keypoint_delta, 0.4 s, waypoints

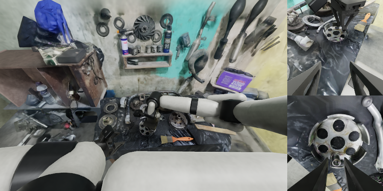R 45 596 328, -2 100 0, 45 1 90, 30. L -122 560 245, 72 47 51, 57 0 -82, 55. Base. Camera 634, 0 70 71, 100 0 0

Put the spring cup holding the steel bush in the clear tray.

R502510502498501498503499505 L500500500500500500500500500 B500500500
